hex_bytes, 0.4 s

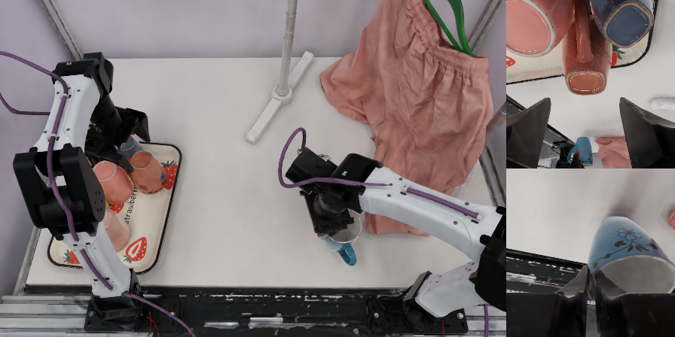R 128 837 322, -5 98 20, 97 0 25, 8. L -293 807 508, 0 100 -1, 34 1 94, 79. Camera 948, -2 87 50, 100 3 0

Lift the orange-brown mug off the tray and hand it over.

7CB8018848007FF7FFFFF7F98108D98008008000BF
